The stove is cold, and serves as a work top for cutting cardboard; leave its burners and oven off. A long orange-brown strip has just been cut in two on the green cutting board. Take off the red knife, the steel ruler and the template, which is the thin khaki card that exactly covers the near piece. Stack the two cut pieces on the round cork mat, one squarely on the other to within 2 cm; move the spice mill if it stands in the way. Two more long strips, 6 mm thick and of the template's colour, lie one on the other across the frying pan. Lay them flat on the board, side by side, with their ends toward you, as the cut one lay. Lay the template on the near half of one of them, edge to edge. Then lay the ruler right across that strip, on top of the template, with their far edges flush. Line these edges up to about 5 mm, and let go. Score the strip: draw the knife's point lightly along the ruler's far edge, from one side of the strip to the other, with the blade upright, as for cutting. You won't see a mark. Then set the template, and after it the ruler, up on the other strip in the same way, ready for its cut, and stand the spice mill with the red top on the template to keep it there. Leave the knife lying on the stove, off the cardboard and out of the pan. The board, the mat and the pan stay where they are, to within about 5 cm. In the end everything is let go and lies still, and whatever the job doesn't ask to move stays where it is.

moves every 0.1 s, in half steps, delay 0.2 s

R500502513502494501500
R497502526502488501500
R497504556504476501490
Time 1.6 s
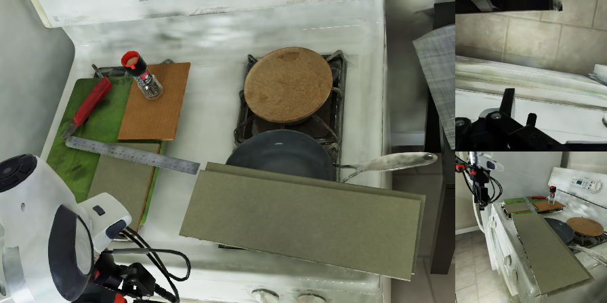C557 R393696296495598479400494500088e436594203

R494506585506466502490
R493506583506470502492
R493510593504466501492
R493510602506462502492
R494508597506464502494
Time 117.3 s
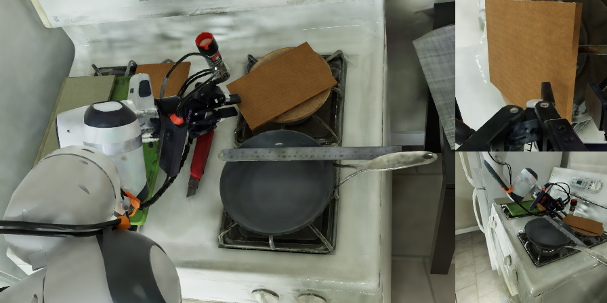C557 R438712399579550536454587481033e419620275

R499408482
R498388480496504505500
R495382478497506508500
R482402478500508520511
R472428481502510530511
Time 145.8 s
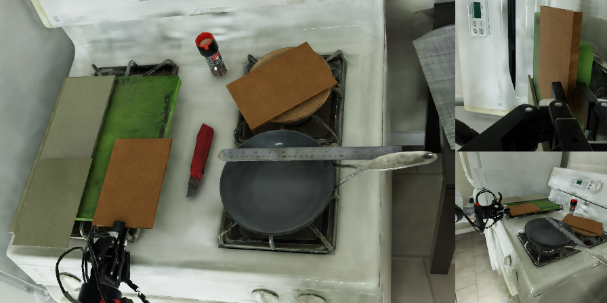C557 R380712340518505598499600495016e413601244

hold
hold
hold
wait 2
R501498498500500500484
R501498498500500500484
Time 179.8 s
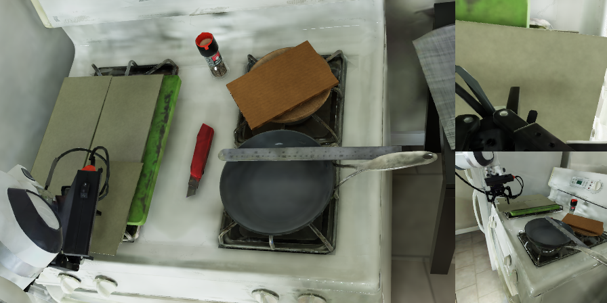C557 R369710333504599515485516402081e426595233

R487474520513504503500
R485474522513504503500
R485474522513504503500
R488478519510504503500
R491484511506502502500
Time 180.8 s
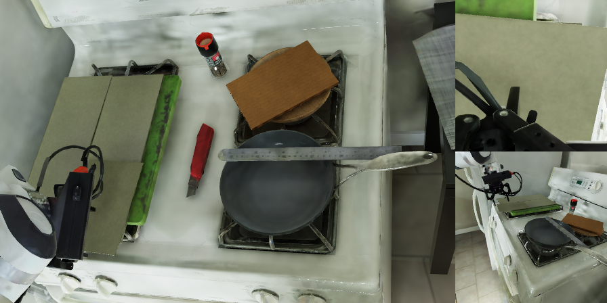C557 R367706335503598521483522404081e426595230

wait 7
R499506502
R499508502
R499514502
R498520503
R498524503
R496528502
R496526502
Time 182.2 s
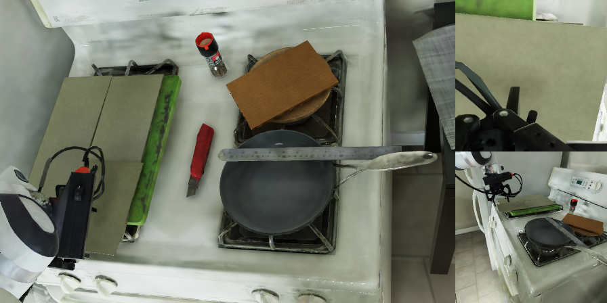C557 R367708335504598520484521403081e426595232

R497524500
R498518499
R498514499
R500508497
R501506498
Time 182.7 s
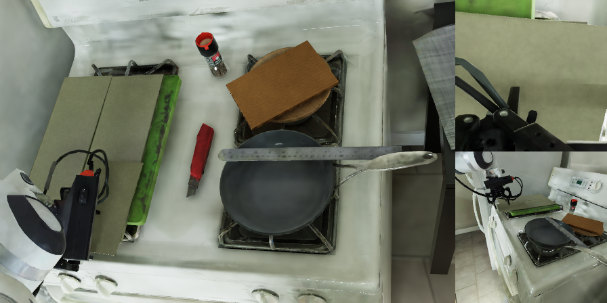C557 R367712335503598520484520403081e426596235

hold
R502502501
R503502505
R504502511
R505502517
R505502522
R506500525
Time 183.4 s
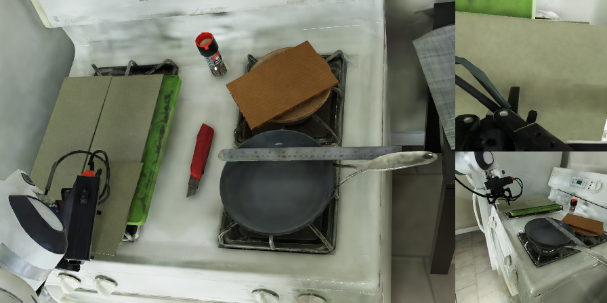C557 R367713336504598520484521403081e426596236

R505500527
R506500525
R506500525
R507500523
R507500521
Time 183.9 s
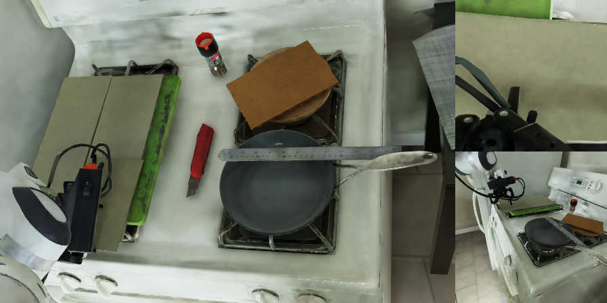C557 R368713340503598521484521404081e427597239

R506500518
R505500517
R506500512
R507500511
R507498508
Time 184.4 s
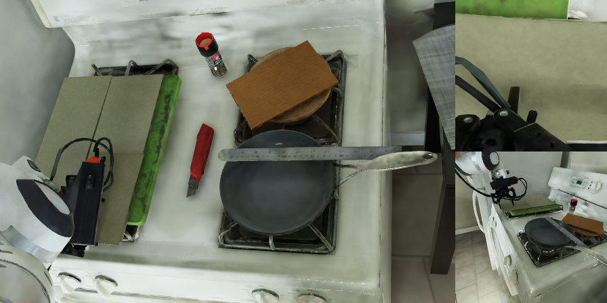C557 R368713343503598521484521404081e427597241

R506498505
R504496501
R505494497
R505482494
R504472488
R516460492497502498500
R531454496492502497500
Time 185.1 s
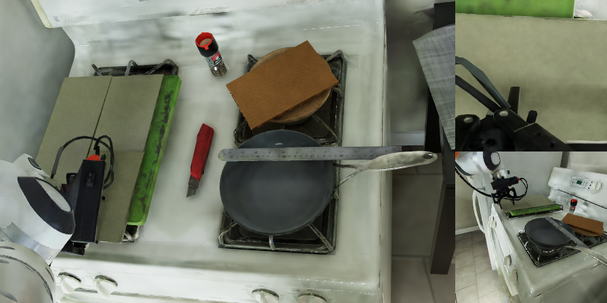C557 R368713343502598521484521404081e427597242

R555460508485500496500
R576472519481500495500
R589484527475498496500
R589494529472498496500
R558500520477498500500
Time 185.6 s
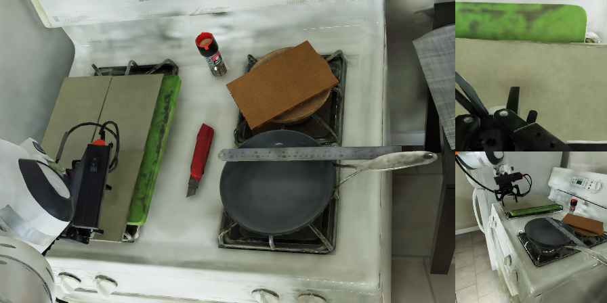C557 R378707347507599516482517403081e428597242

R548506520476496501500
R545510518476496501500
R530506511480496502500
R521510509485498503500
R512516504488496503500
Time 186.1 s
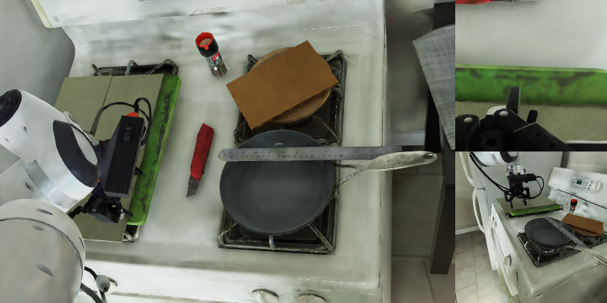C557 R391709352510599504482506402081e431599248

R504522498490496503500
R501524496493496502500
R499524494494496501500
R500522497
R498516499
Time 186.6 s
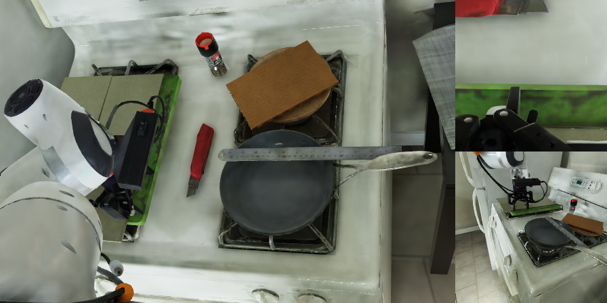C557 R392714353509600499481501402081e432601252

R497510500
R498504503
R498502503
R495500503
R493500502
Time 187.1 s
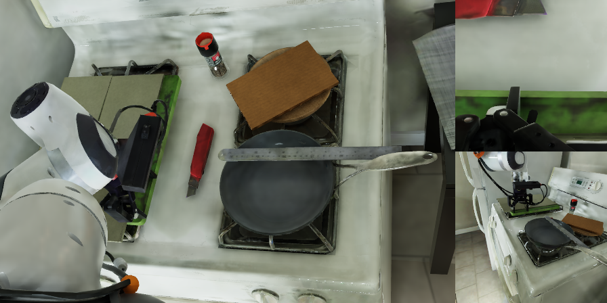C557 R392715353509600499482500402081e432602254

R489500504
R483500505
R481500505
R478500505
R478500505
R479500504
R482500504
R485500503
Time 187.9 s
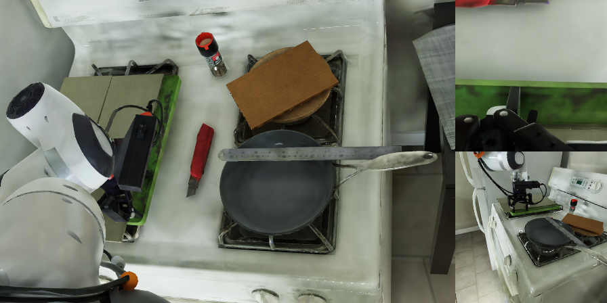C557 R390716353509600499483501401081e432602255

R489500501
R490500500
R493500499
R493500499
R493500499
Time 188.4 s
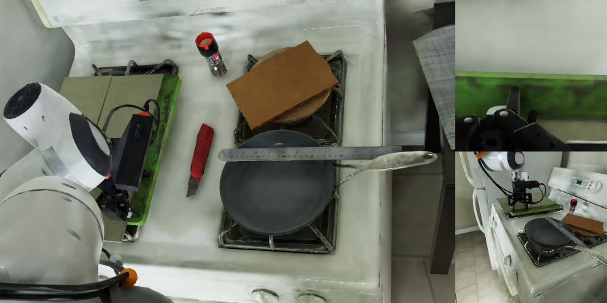C557 R389716354509600499483501401081e432602255

R494500498
R496500499
hold
hold
hold
R504496498
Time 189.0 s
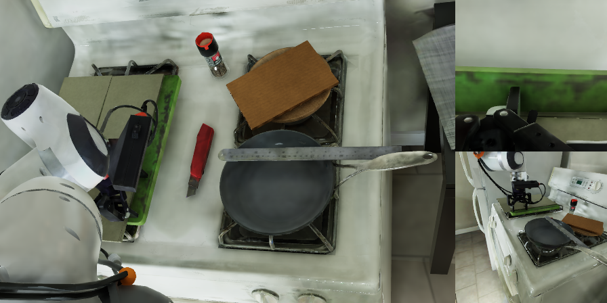C557 R388716354509600499483501401081e432602255

R506490499
R510472497
R511454496
R513426493
R511400489
R524388486
R535386484498496503500
R561414487498496506494
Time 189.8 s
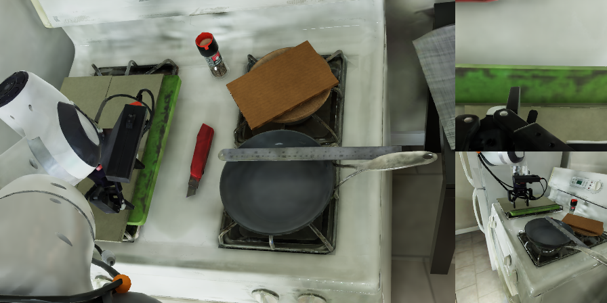C557 R390703356510599500481502402081e432601252

R583444489497496508494
R586470488497496508494
R590488487495494506493
R592498483498494506495
R593500482498494506500
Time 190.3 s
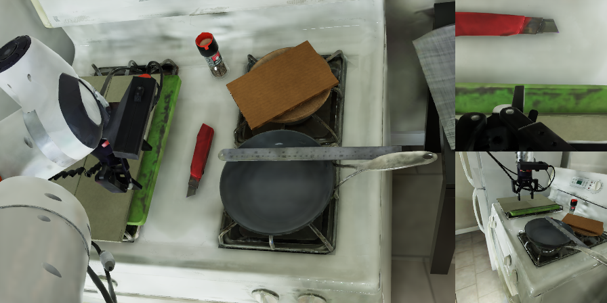C557 R402694357509600500481502402073e433598246

R565498482499494507500
R565496485502494507495
R568496488502494507495
R581498490504496508500
R563498491504496508500
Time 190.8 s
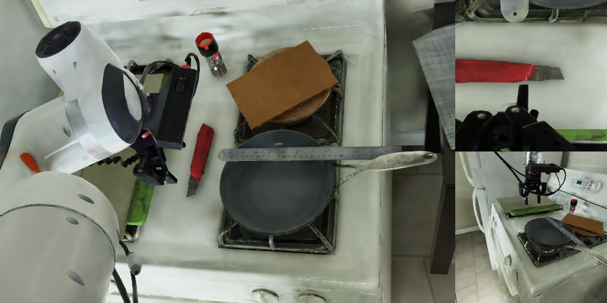C557 R417695357508600498482499402064e435598245

R567498492504496508495
R569498493504494508495
R581500495504494508500
R562498493505494507500
R563498494507496508495
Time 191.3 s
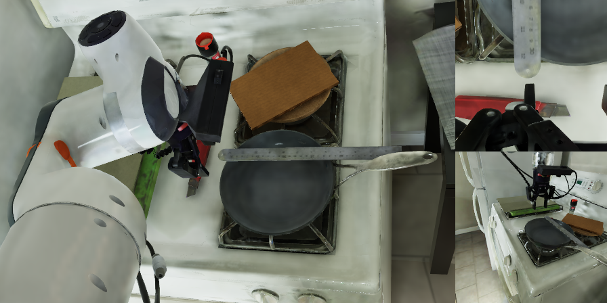C557 R432696358507600498483499402059e438597244

R566500494507496508495
R578500495505494509500
R561498494504494508500
R564498497504496508495
R566500501505496509495
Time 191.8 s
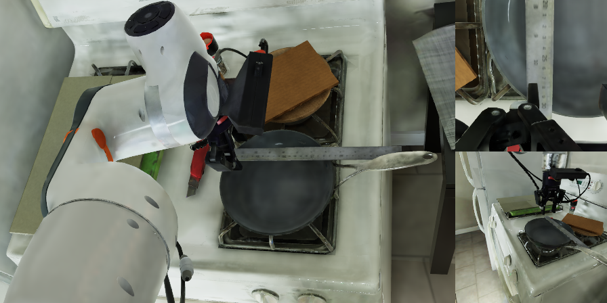C557 R448697359505600498483499401054e440598244

R575502505505494509500
R559502506505494509500
R554502509505494509495
R545500510507496508495
R543500513507496508500
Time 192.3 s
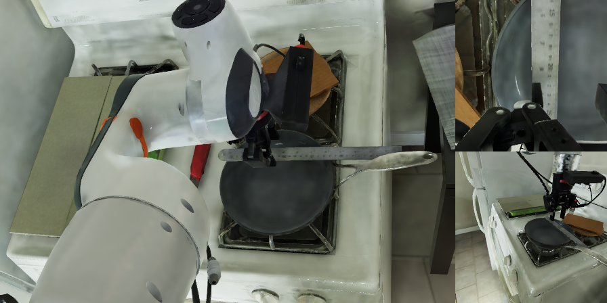C557 R461697358504600498484499401046e443598245

R540498511507496508500
R534498512504494508500
R524498511504494508500
R520498510504496508500
R515498510504496508500
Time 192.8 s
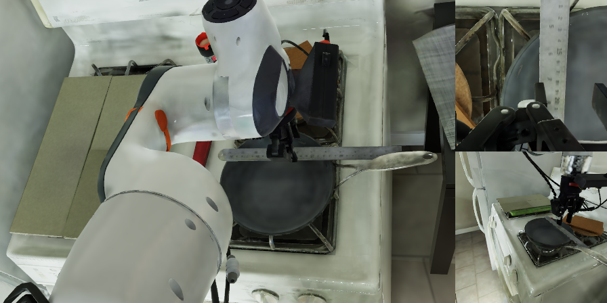C557 R469698359504600499484499401044e445598246

R515496507504496508500
R516496505504496508500
R516496505504496508500
R512496504504496508500
R506494505504496508500
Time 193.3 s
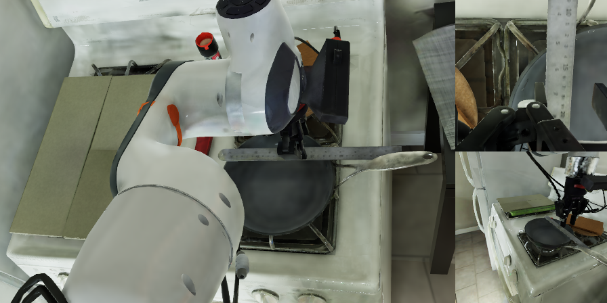C557 R472698360503600499484499401044e446599247

R501494506505496507500
R498494503505496507500
R498494503505496507500
R498494503505496507500
R498494503503496505500
